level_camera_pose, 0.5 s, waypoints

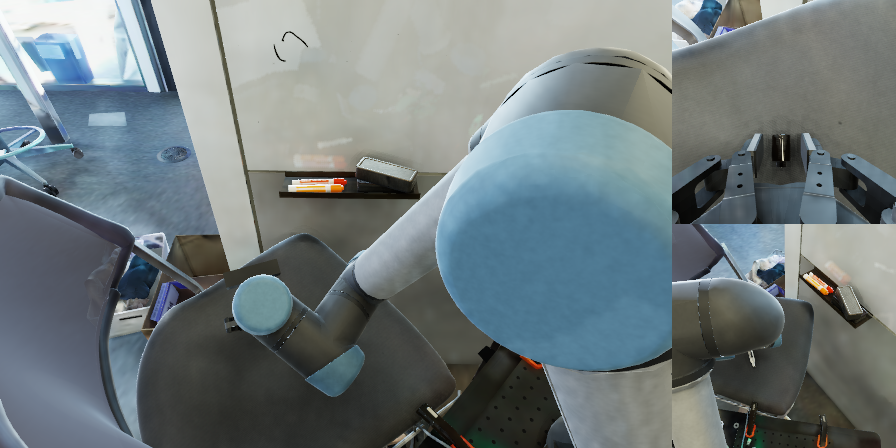R -146 659 429, -18 86 48, 94 0 35, 34. Camera 648, 0 68 73, 100 0 0
R463665357482586548594500535034

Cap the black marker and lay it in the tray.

R463664357482586548594500535000
